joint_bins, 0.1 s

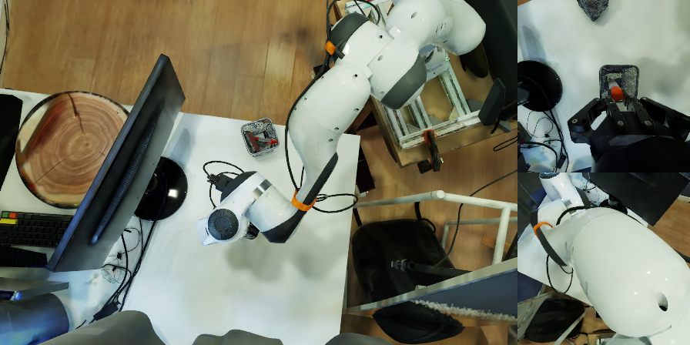R joints 26 44 0 -84 -2 122 -18, 621 299 141, -9 -7 -99, -72 70 1, 27. Camera 602 420 1529, -6 -17 -98, -94 33 0

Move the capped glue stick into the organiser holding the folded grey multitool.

128 130 128 128 128 130 129 0
